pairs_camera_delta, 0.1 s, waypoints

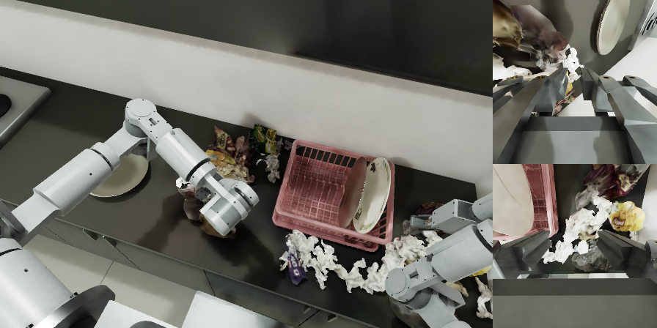R 484 189 799, 5 43 90, 95 26 -18, 67. L -147 50 938, -43 -4 90, -67 -66 -34, 19. Camera 981, 0 -56 -83

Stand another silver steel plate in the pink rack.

R: position x=+0 y=-3 z=-2 rotation rx=+0.2 ry=+0.0 rz=-0.3 grip=+2 | L: position x=-36 y=+6 z=+16 rotation rx=+0.9 ry=-4.1 rz=+2.0 grip=+2
